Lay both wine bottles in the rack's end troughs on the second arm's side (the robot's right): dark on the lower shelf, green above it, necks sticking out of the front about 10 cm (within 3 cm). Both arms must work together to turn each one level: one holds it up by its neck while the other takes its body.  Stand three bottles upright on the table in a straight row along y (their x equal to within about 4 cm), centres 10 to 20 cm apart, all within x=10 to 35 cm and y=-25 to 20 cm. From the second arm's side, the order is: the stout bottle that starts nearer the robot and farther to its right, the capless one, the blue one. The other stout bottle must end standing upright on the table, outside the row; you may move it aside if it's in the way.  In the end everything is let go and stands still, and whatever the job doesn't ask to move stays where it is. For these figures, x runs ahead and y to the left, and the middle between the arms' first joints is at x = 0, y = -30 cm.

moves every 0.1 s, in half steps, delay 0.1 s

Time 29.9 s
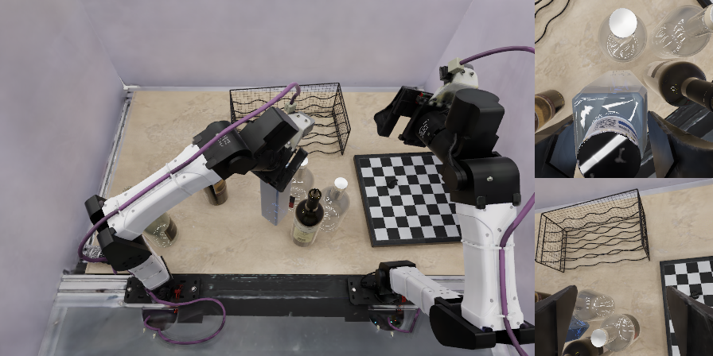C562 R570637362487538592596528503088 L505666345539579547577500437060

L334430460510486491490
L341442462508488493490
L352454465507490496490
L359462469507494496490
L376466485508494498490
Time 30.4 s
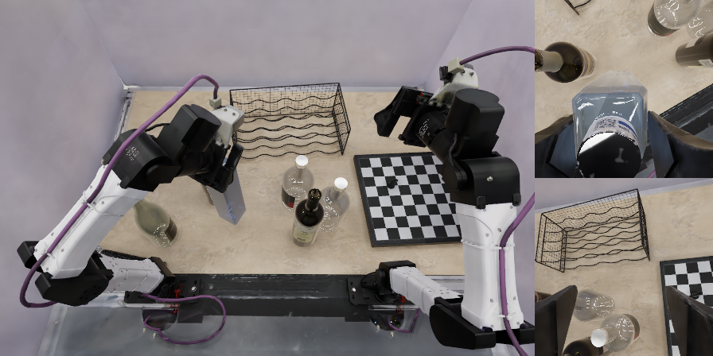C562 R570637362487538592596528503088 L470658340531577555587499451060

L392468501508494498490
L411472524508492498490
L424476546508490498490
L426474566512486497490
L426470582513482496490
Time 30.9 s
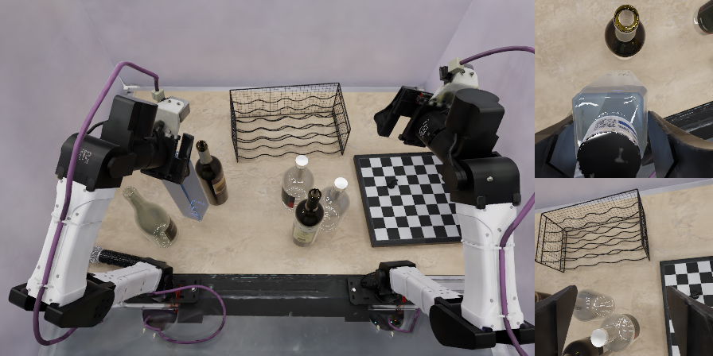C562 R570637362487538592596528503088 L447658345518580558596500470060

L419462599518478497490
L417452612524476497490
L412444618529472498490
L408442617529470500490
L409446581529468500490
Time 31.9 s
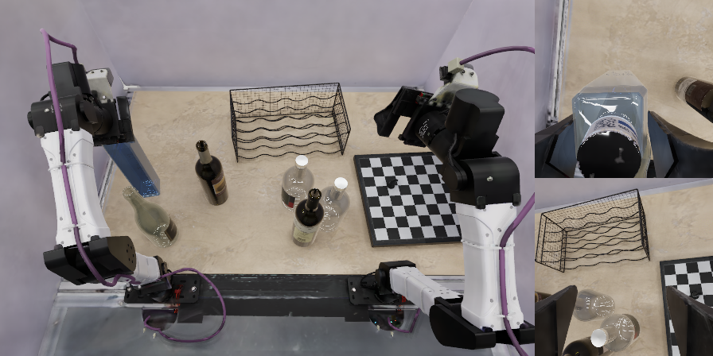C562 R570637362487538592596528503088 L407664360486581556597500525060

L422472392522468510490
L429478400519474509490
L441494420515482510490
L450504438515490510490
L474512470515502510490
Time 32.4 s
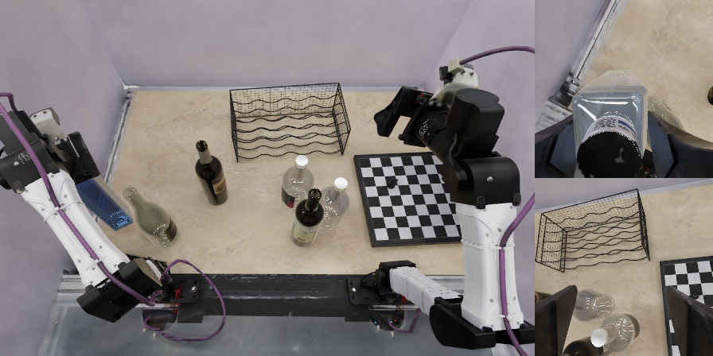C562 R570637362487538592596528503088 L391668337468581550585501553060

L489512497518510511490
L495502518519514513490
L496494528521516515490
L499490523518514511490
L503492518513512509490
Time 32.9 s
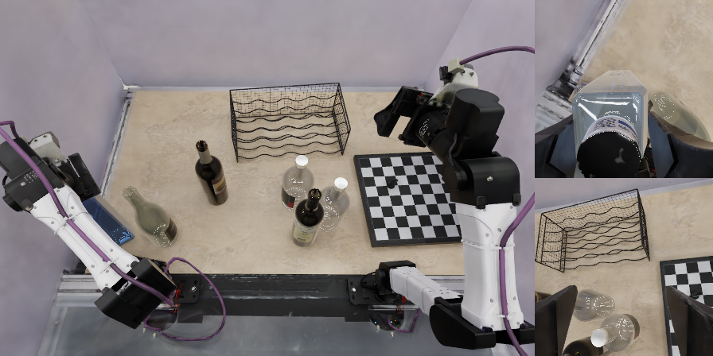C562 R570637362487538592596528503088 L390678333469582549584500554060

L507490510510510505490
L511496507505510503490
L509496508504510501490
L509496508504510501490
L506494507504508501490
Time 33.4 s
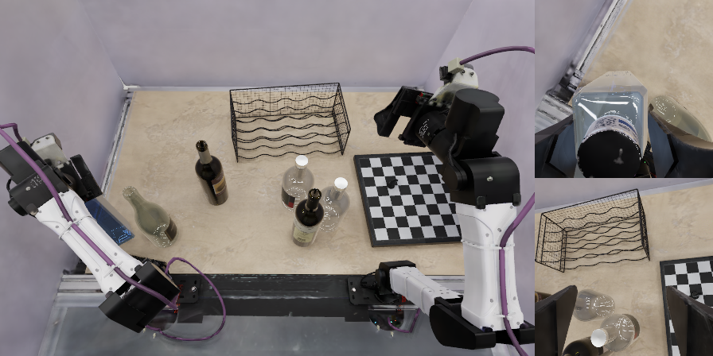C562 R570637362487538592596528503088 L391678333468580551585500553060

L507494508504510501490
L507496508504510501490
L507496508504510501490
L507496508504508501490
L506496507504508499490
L506496505
L505496503
L505496503
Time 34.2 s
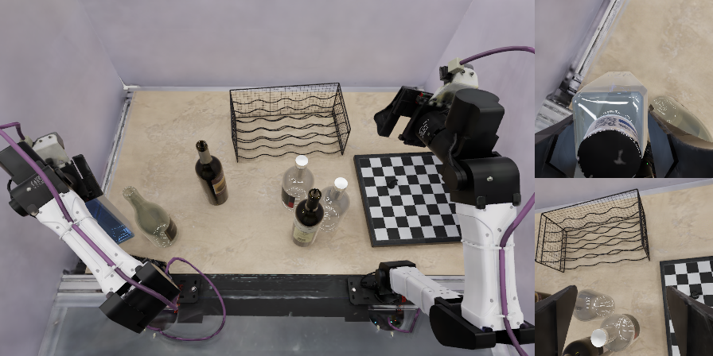C562 R570637362487538592596528503088 L391678334470579553587500549060

L502496501
L502496499
L502494499
L502496499
L502496499
L502496499
L502496499
L502496499
L502496499
L500496500
L500496500
L500496500
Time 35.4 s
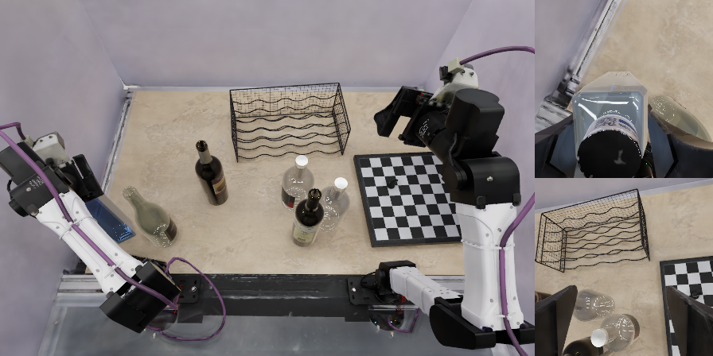C562 R570637362487538592596528503088 L392678334471579553587499549060

L500496500
L498496501
L496496499
L496496499
L494496502
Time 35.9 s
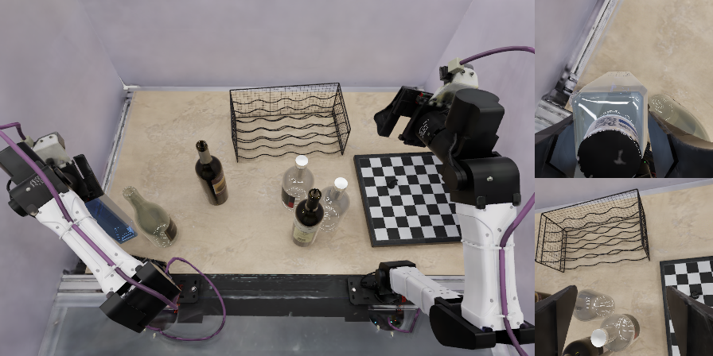C562 R570637362487538592596528503088 L392678334472580553587498549060

L494496502
L494504502
L496510501
L496510501499498504529
L496510501499498504529
L494510500499498504527
L495514497
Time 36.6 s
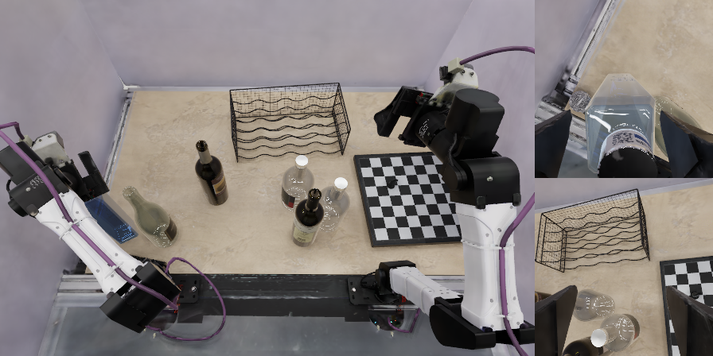C562 R570637362487538592596528503088 L392677335470578555587498549087

L496516495
L498518494
L500516494
R496510493497496497500 L505500490
R490520488494492493500 L508484485
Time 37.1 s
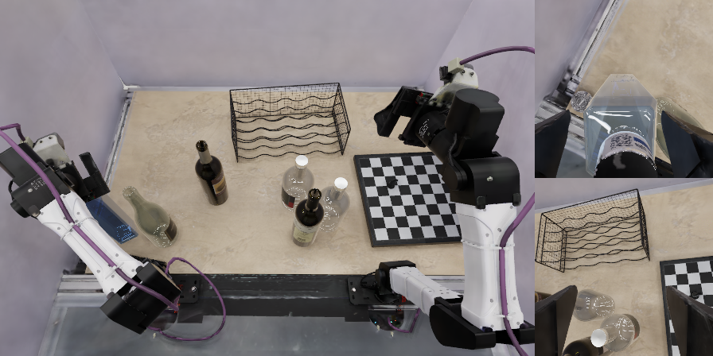C562 R570637362487538592596528503088 L391679334470579553586500550087

R479544473488482487494 L518456470
R468568457480472481494 L526430455
R460586443476462474491 L533408444
R456590436472458471494 L542404439
R455596434472456469491 L546428445498506494500
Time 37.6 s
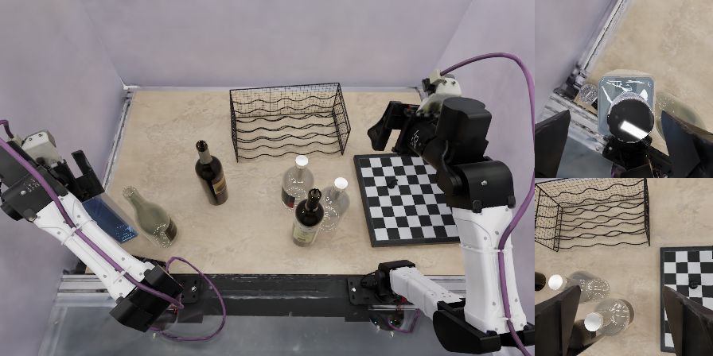C562 R565647356479548585597519513079 L392666328465577554585502553087

R455598434470456469495 L547450455495508489500
R459600433469456467492 L539480470494510487500
R463600432471458467495 L532492482495510489500
R465598433471458467492 L522502491497508490500
R470596434473460466495 L516502497498508492500
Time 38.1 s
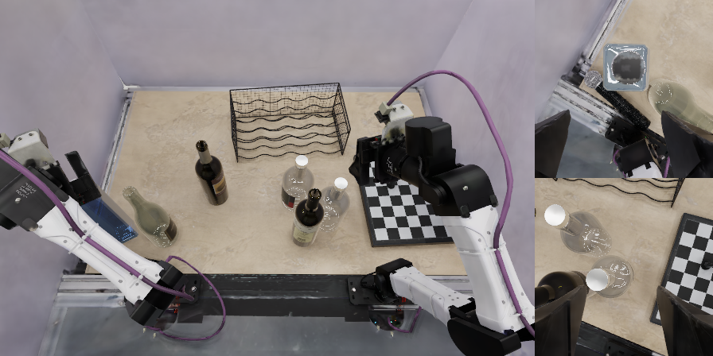C562 R555665345466567566592508539069 L397659322466577553585502552087

R479582444476466469494 L512498498500506494500
R486572452479472473500 L510498499500506494500
R497550468485482479500 L508496500501504496500
R504534480491490484500 L506496500
R507520488494496487500 L504498501
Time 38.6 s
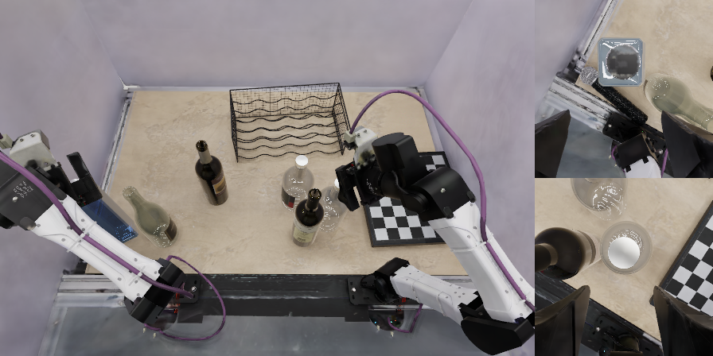C562 R550675337464577553585503553063 L398659322469578554586500550087

R508516491497498490500
R508514491497498490500
R508512493498498492500
R508510493498498492500
R508510491496498495500
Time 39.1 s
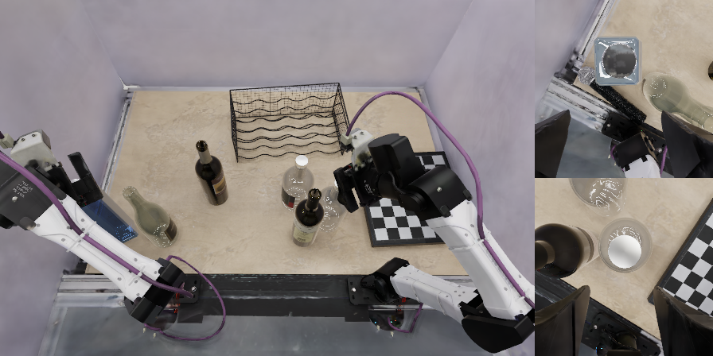C562 R550676337466578552584501554063 L399659322470579554587499549087

R507508494
R503506495
hold
hold
hold
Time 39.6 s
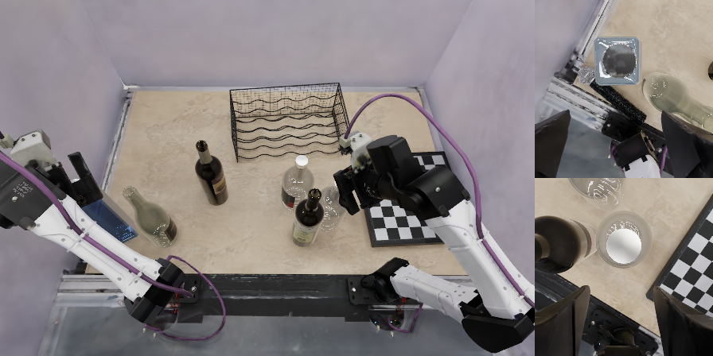C562 R551678336467580550584500555063 L399659322470579554587499549087

hold
R496508507
R494518514
R486540529502502499493
R476550545503502503493
R468554555506504505491
R466548560508502506495
R467532556508502506500
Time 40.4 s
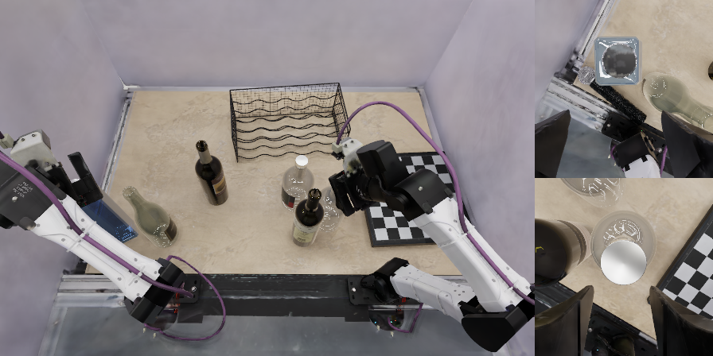C562 R549689339469582548584500555053 L399659322470579554587499549087

R471522550511502507500
R478504538511502507500
R486498529511502507500
R490494522508502506500
R493494519506502505500
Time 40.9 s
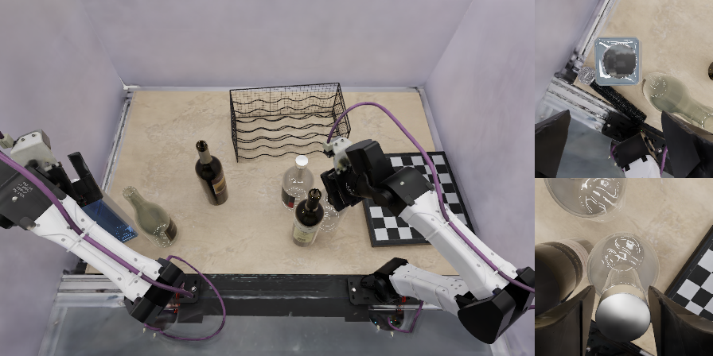C562 R546693344468581549584500555053 L399659322470578554587500549087

R494496514
R496496514
R495496512
R497498509
R497498505
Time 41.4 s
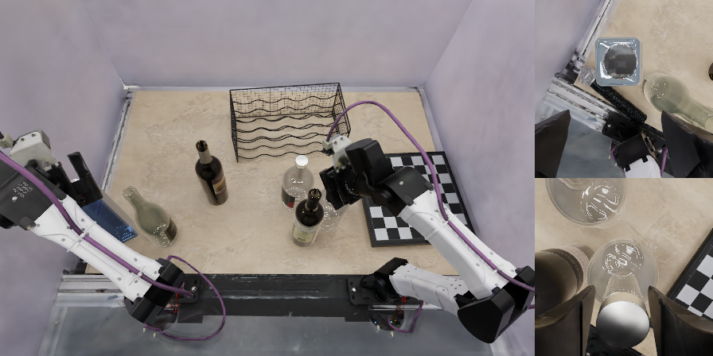C562 R545692345467580551584500555053 L399659322469578554587500550087

hold
hold
hold
R499498498500500500460
R499498498500500500460
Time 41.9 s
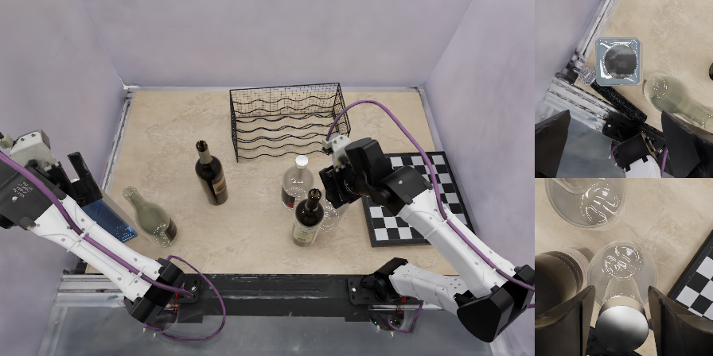C562 R545692345467579551584500555041 L399659322469578554587500550087

R499498498500500500460
R499498498500500500470
R499498498500500500470
R499498498500500500470
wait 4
R493470512508500506490
R486442523516502512490
R482404530523500514490
